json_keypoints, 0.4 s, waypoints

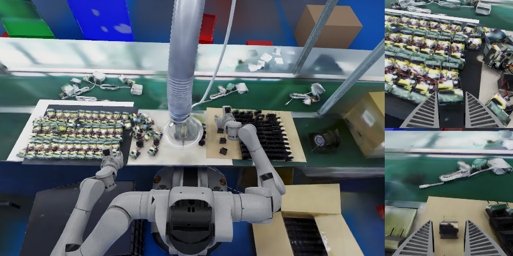R 652 -180 82, 73 8 -68, 10 -100 0, 54. L 380 426 67, 69 19 -70, 27 -96 0, 43. Camera -191 9 1245, 54 -1 -84, 1 -100 2
{"right": {"points": [564.3, -188.7, 163.3, 648.2, -142.9, 81.9, 655.5, -216.4, 81.6]}, "left": {"points": [297.3, 402.3, 151.6, 388.3, 395.2, 67.5, 371.0, 456.0, 67.4]}}

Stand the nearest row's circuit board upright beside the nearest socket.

{"right": {"points": [564.8, -189.4, 164.2, 648.7, -143.3, 82.7, 656.0, -217.4, 82.4]}, "left": {"points": [295.3, 400.1, 160.9, 385.2, 395.6, 76.6, 369.8, 450.6, 76.5]}}
